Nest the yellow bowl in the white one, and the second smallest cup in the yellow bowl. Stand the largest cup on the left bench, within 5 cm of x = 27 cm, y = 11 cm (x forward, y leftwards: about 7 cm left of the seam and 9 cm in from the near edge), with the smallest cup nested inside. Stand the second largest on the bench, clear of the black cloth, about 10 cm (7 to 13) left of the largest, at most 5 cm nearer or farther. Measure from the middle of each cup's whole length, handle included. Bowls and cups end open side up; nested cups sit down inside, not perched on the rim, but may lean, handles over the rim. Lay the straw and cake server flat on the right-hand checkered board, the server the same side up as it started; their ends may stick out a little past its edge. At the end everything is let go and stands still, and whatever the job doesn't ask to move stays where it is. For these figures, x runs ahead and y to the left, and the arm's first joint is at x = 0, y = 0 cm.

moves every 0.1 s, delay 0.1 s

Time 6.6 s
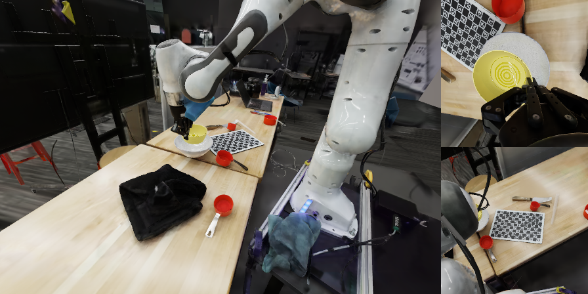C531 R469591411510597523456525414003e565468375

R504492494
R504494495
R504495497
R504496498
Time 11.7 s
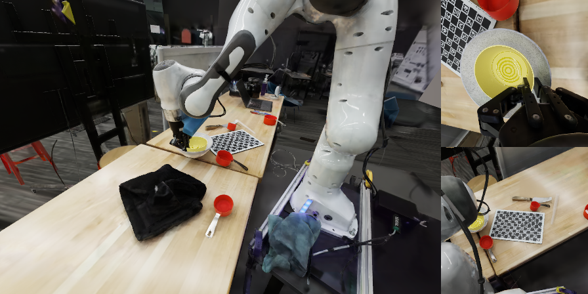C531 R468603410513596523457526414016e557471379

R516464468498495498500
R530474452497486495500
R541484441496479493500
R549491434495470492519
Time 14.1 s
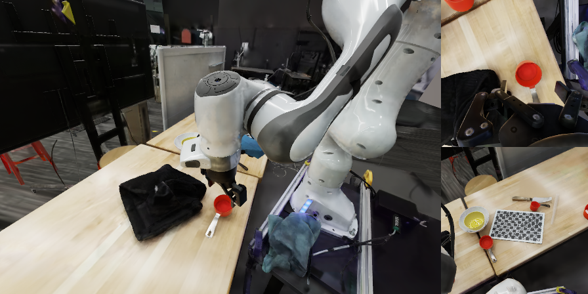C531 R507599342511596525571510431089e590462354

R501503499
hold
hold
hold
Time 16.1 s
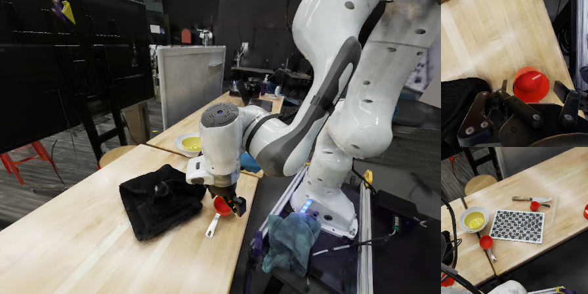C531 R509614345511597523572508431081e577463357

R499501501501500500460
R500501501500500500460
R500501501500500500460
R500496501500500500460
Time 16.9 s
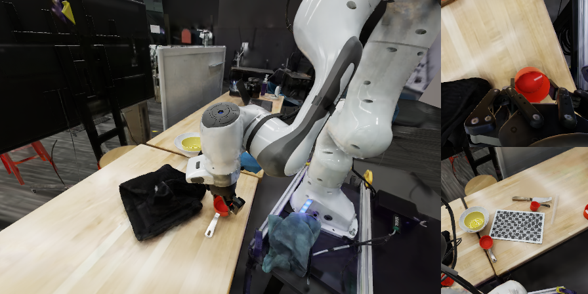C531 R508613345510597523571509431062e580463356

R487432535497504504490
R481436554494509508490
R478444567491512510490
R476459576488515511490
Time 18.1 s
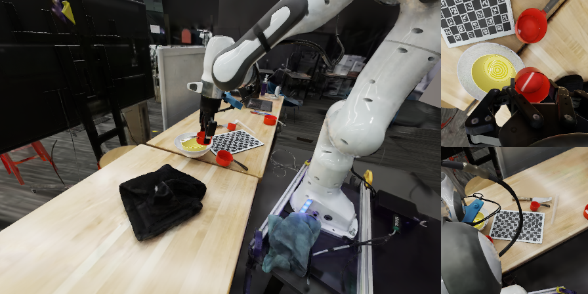C531 R486587407488599496531500405062e587462366

R467509546493502503490
R474511528495500502490
R481511515496499501490
R486506505497498501490
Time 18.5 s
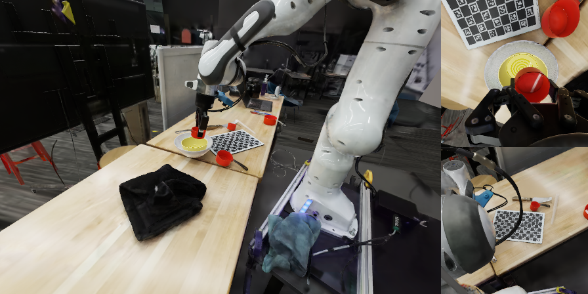C531 R479590421486599492525496403062e576464373

R490500501497498502490
R491496500497498503490
R492494499498498503490
R493494499498497503490
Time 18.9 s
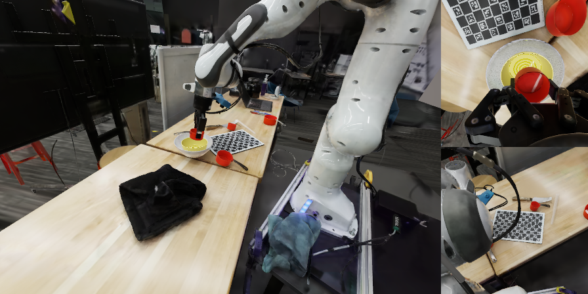C531 R478593422486599491525495403062e573465375

R494495499498497502490
R495496499498498502490
R497498499
hold
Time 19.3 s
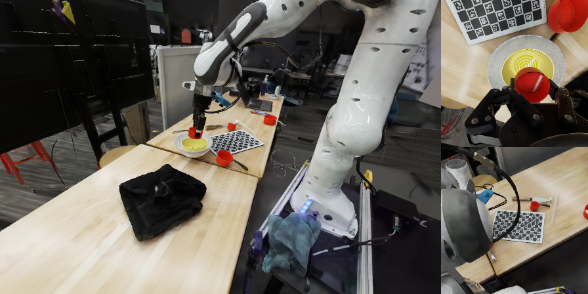C531 R476591422484598490527495404062e573465375

R500500498
R501500497
R501500498
hold
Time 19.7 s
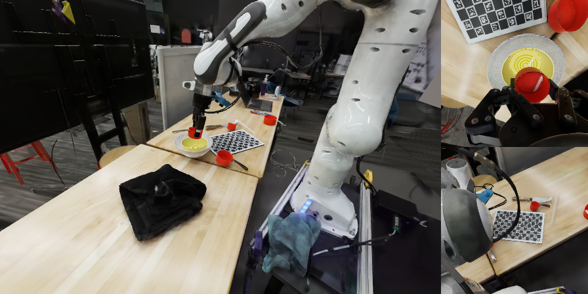C531 R476591422484598490527494404062e573465375

hold
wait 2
R500505500
R501510499
R501523499
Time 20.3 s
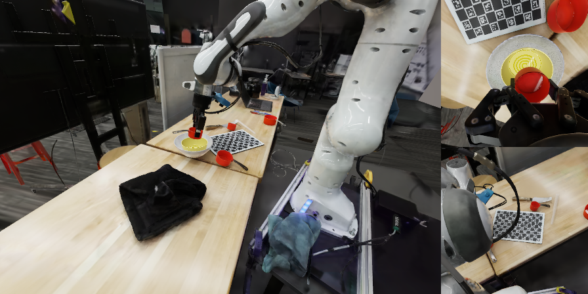C531 R477592422484598489527493404062e572465376

R501534500
R500538502
R500539502
R500531502
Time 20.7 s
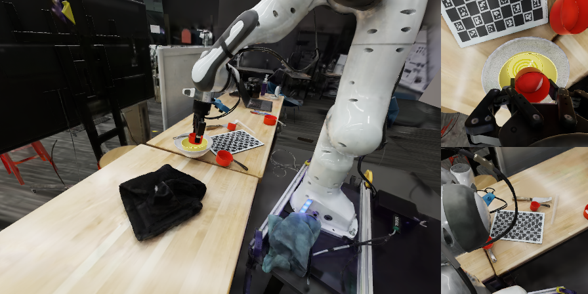C531 R477599421486598487527491404062e568467378

R500523501
R499513500
R499506500
R499502500
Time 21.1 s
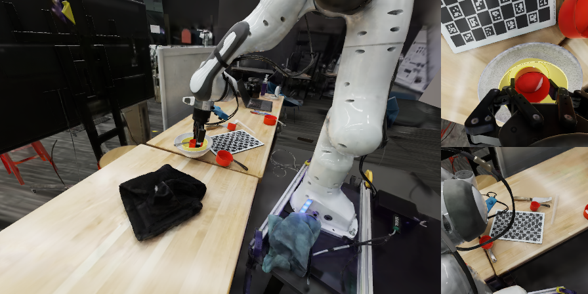C531 R477606422486598487527491404062e563469380

hold
R499501500502500502514
R499501500502500502511
R500501499502500501511
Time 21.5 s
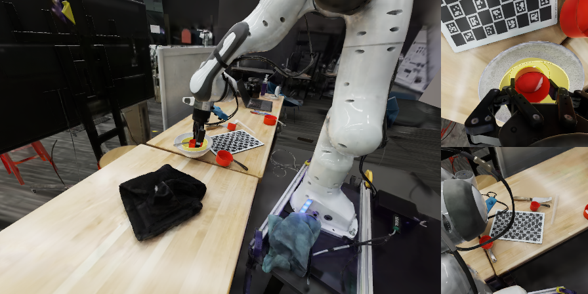C531 R477607422486598488527492404065e563469380

R502502499
R503501500
R503500500
R502499501
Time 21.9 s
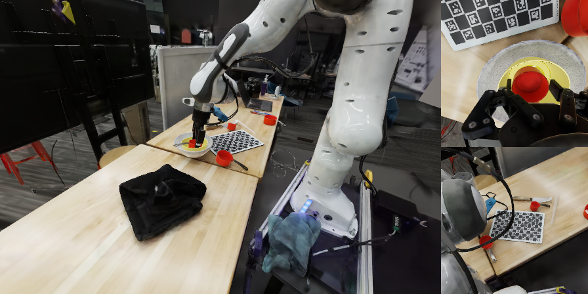C531 R476607421485598489528494404073e563469380

R501498501
R501498501
R501498501
R501498500
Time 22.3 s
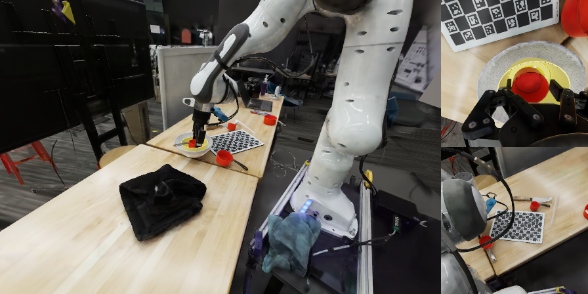C531 R477607421485598489527494404073e563469380

R501498500
hold
hold
hold
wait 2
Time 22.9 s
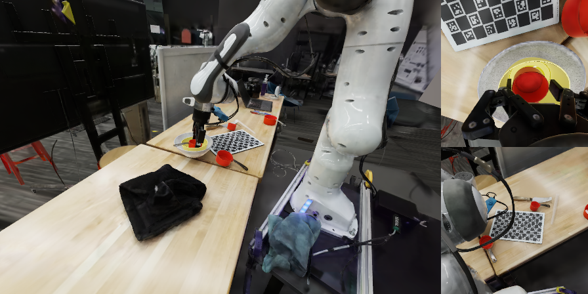C531 R476607422485598489527494404073e563469380

hold
hold
R502496500
R502491500
R504478501
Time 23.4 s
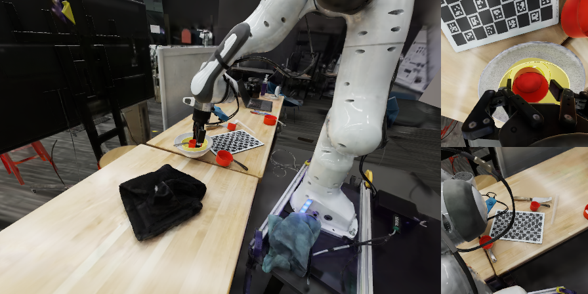C531 R477607422485598490527494404073e564469379

R506468501
R517466496499504500500
R526467491500508500500
R542478484501517501506
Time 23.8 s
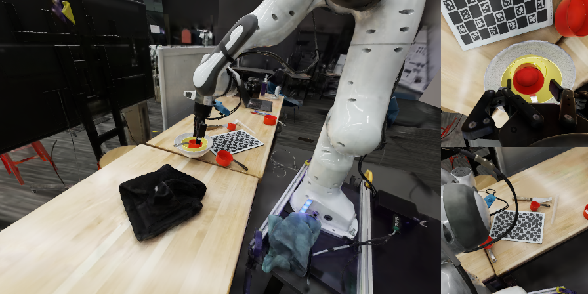C531 R478599422484598491525495403073e570466377

R553486478502525501506
R561492475504532503510
R564495474505537505505
R561498474505535507510
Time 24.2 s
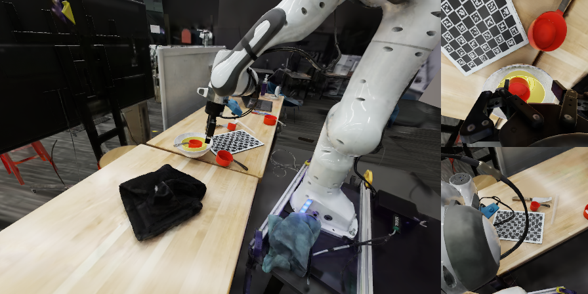C531 R492596418483598497499497400082e584463370

R557500475505533507505
R547504480504525507500
R538509485504518506500
R523510492503511504500
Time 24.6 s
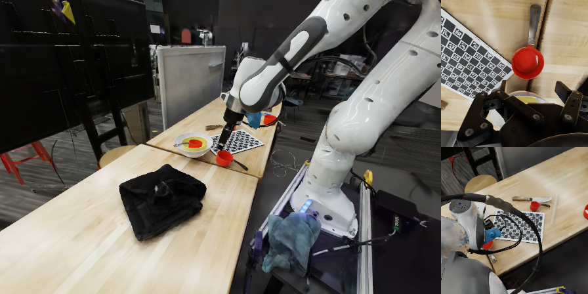C531 R508598410479598507469500405090e598462359

R512510497502506503500
R502505501501503502500
R497501503
R495499503
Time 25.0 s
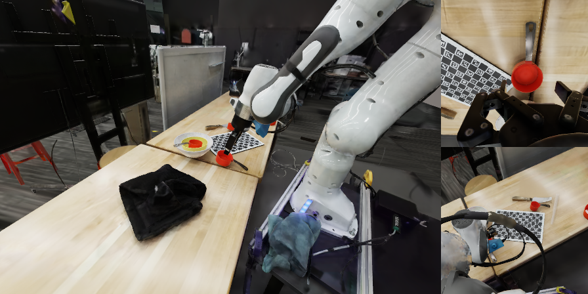C531 R514601408478597510462501407090e602463356

R494499503
R494499503
R494499503
R495500502
R496500502
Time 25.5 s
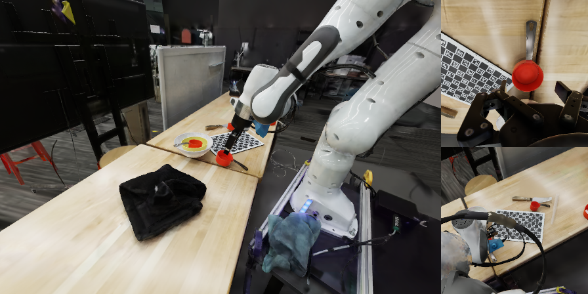C531 R514600408477597511462501408090e602463356

R497501501
R497501501
R497501500
R497500500
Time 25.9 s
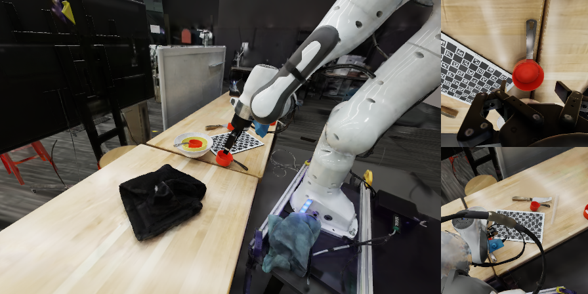C531 R514600409477597511461501408090e602463356

R498500500
hold
hold
hold
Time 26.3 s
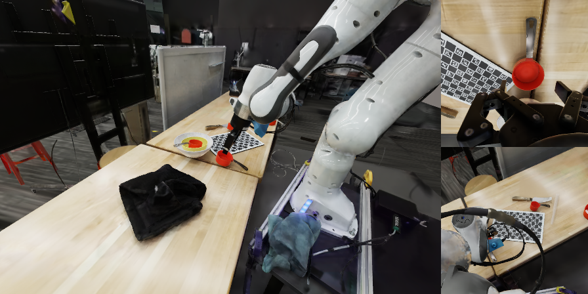C531 R513601409477597510461500408090e601463357

hold
hold
R498506500
R497512500500499501500
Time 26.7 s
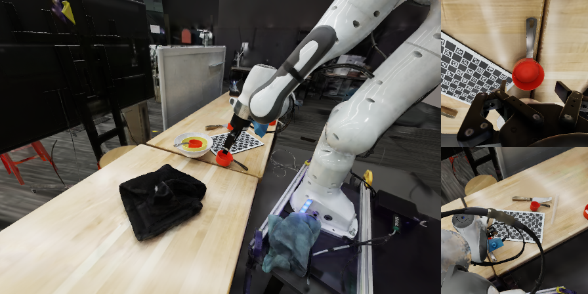C531 R513601409477597510461501408090e600463358

R494524501499498501500
R492534502
R493536503
R494534505
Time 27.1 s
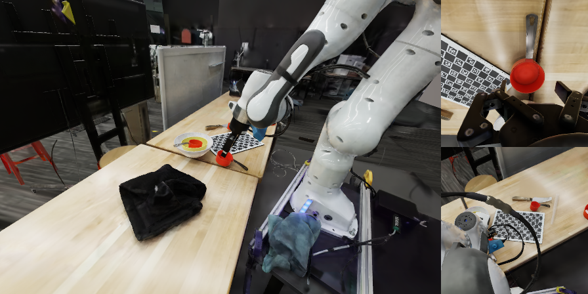C531 R511606409474596510463499407090e594462363

R494527506
R494521507
R495513506
R496507505
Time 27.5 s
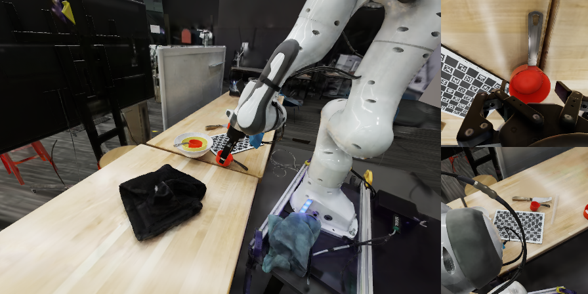C531 R510613409476597508463499407090e583463371

R498503504
R499501504
R500500503501500500460
R500500503501500500460
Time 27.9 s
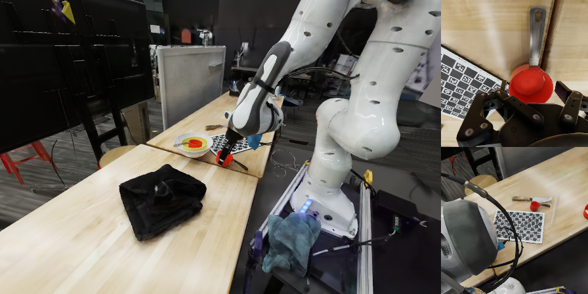C531 R509615409476597509463499407088e579463372

R500500502501500500460
R501501502500500500460
R501501501500499500460
R501501501500499500460
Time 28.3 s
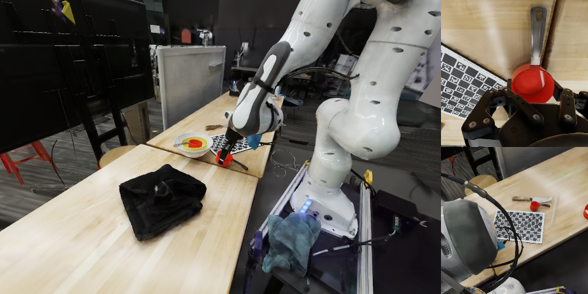C531 R509615410476597509463500407072e579463372

R501496500500500500460
R500490500e513497488
R501478499
R502467498
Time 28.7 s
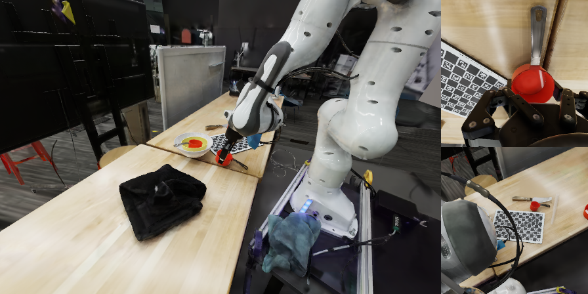C531 R509614411476596510464501407072e580463371

R503464498
R505465499
R506474497
R508484495
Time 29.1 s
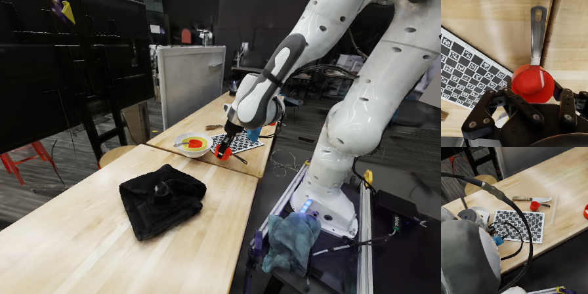C531 R507607412475596510464500407072e587462366

R509491494
R510495494
R509496494
R508496494
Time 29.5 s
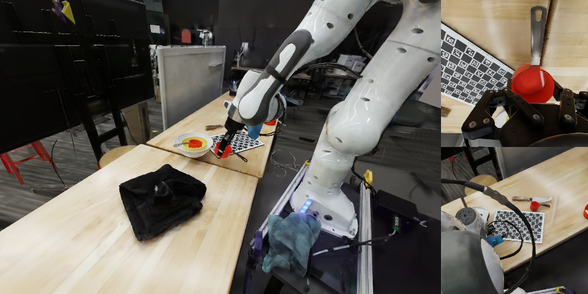C531 R507605411475596510464500407072e590462364

R507495495
R505495497
R503497498
hold
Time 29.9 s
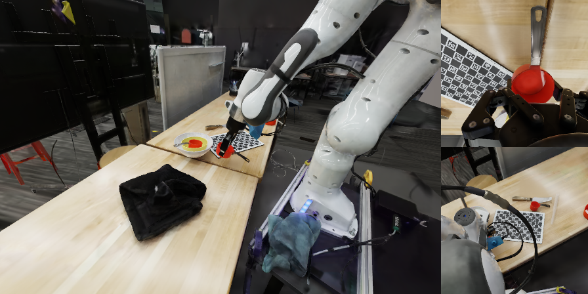C531 R509604410476597509463500407072e593462362

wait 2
R498502501
R498501501
R498501501
R498501501
R498501501
R498501501
R498501501
R498498498
R498494494500499499490
R498493480500493498490
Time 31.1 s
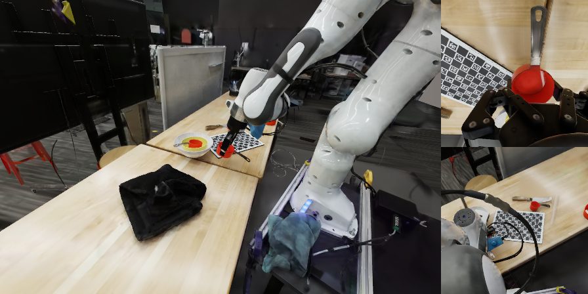C531 R509604410476597509463500407072e594462361

R499491467501488498490
R499491456501477496490
R501491448502467495490
R503493446501458495490
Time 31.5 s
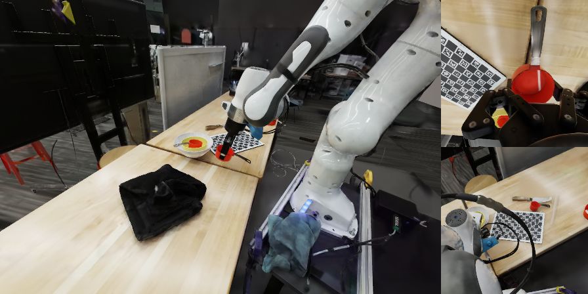C531 R508603401480598506477501403072e596462359

R504494448501453495490
R505495450500451496490
R504495452499450497490
R503495452497449498490
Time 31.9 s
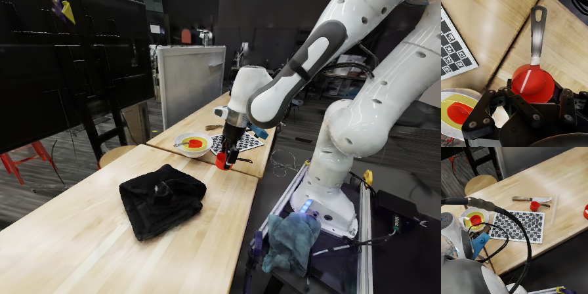C531 R509603385486599499523502403072e601463359

R501495452496449499490
R499495452495449500490
R498495452494449501490
R497495451493449502490
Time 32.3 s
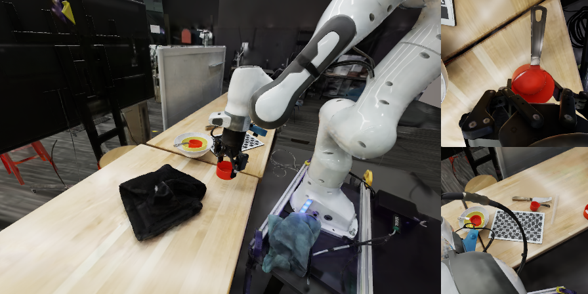C531 R510603372492599491568499427072e604463363

R497496450491449503490
R496498448490451504490
R496500447489453504490
R496506447490460504490
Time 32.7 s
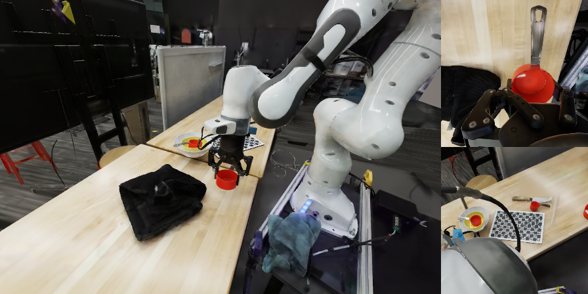C531 R510601358497598483595497470072e603463367

R495511447491467503490
R496520459494478502490
R495527471496486502490
R493529486497493502490
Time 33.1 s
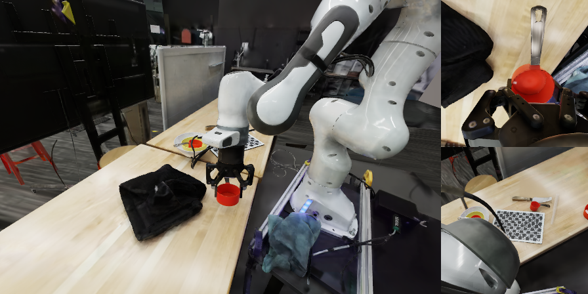C531 R511604343502597475600498502072e596462369

R492528495498497502490
R491523500
R491519501
R491513500500499503490
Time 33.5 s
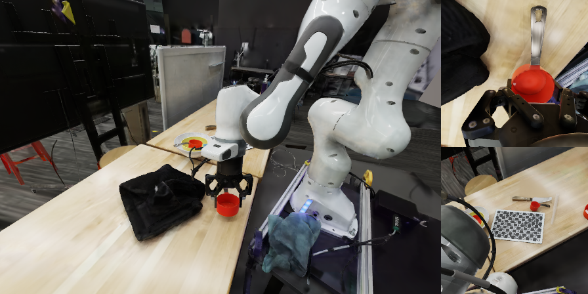C531 R511611341504596474600497506072e587462367

R492508500500499503490
R492505499499500503490
R493503499499500503490
R493502500499500503490
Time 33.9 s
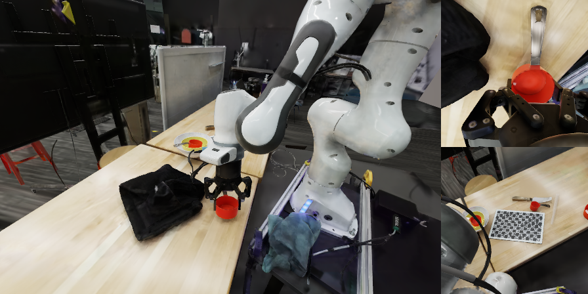C531 R511613341505597474600497506072e583462365

R494502500499500503490
R495502500500500503515
R497502500500500502515
R499502500500500501515
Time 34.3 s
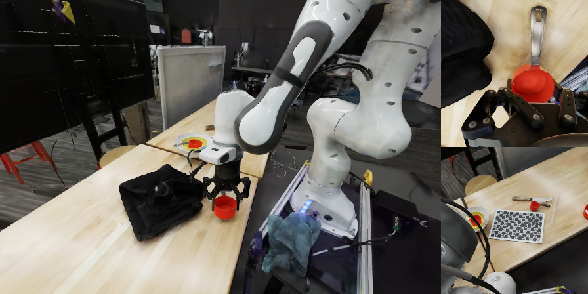C531 R509614341502596474600500506076e582462365

R500501500500500500509
hold
hold
hold
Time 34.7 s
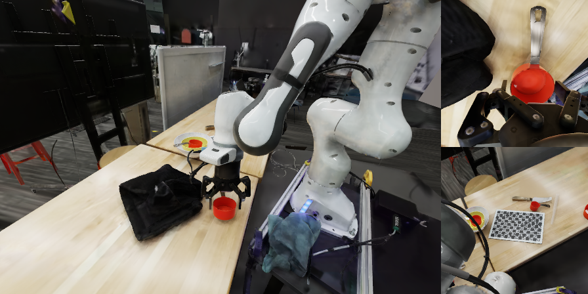C531 R509614341502596474600500506088e582463365

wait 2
R500494502
R500489504
R501474507
R503460510
R510450522499503499500
R518445532499504499500
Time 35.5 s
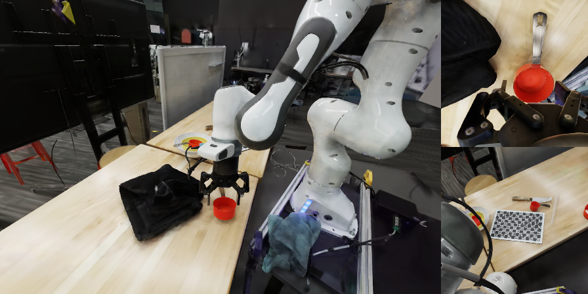C531 R508610343502597475600500508088e587462367

R530452553500509498500
R540462569501513497500
R548476580502519496500
R551485584503523495500
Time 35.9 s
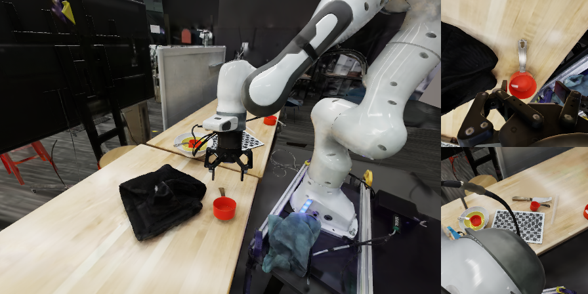C531 R512597359502597474600498499088e604463371

R551492582504529493500
R550495579505532491500
R548497577506535490500
R546498576506537490500
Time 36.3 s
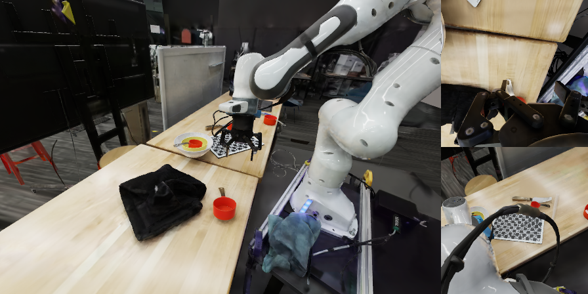C531 R523595385500597477595493471088e616466367

R544498576506539490491
R543496578506539490491
R543497580506539489487
R543498581505539489494
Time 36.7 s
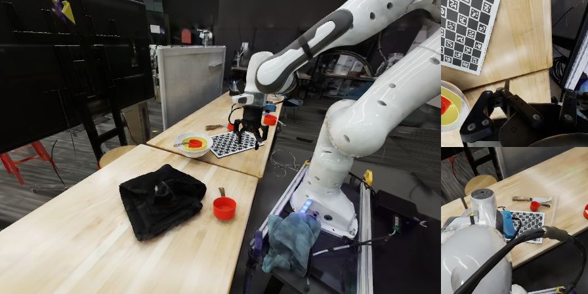C531 R534595409498598482577490436078e616466362

R542500582505540489489
R541502583505540489494
R540503585505540489489
R540504585505540490494
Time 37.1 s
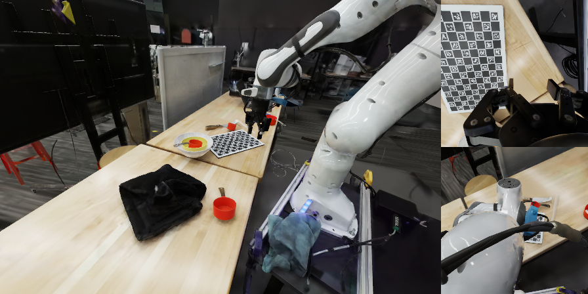C531 R545594432497599487544489411065e610464363

R540504586505540490490
R540505586505540491494
R538505585505540492489
R536505584504540493494
